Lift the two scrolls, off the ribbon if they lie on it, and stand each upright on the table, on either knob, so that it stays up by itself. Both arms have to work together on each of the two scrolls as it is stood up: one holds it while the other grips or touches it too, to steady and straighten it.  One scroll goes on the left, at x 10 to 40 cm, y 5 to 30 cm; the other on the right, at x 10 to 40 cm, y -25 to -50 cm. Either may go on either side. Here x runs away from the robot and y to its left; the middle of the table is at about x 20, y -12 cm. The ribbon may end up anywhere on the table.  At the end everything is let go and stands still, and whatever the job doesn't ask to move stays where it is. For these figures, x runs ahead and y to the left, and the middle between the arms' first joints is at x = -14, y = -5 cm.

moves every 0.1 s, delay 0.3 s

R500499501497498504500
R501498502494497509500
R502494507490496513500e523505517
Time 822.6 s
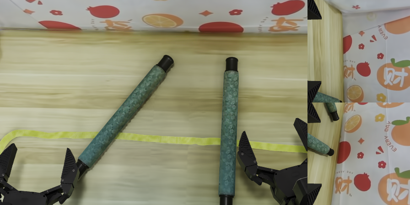C573 R557723308476529593597499525108e588693163 L443726297508528596600499492108e436698149

R500494509487495515500e530510528
R498490512486494513500
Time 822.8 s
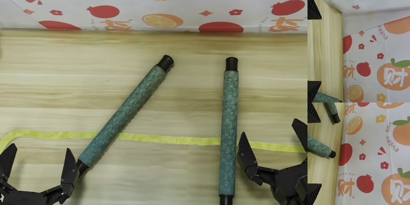C573 R557723308471532590596508528108e590694164 L443726297508528596600499492108e436698149

R496491514484495513500
R492488518484496511500e512529565
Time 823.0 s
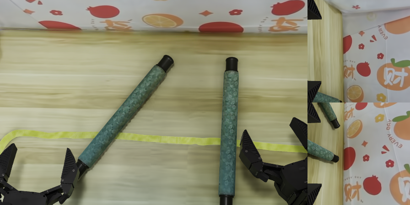C573 R556723309463538585592523530108e594696169 L443726297508528596600499492108e436698149

R490489521483497509500e512525575
R482491522482498507495
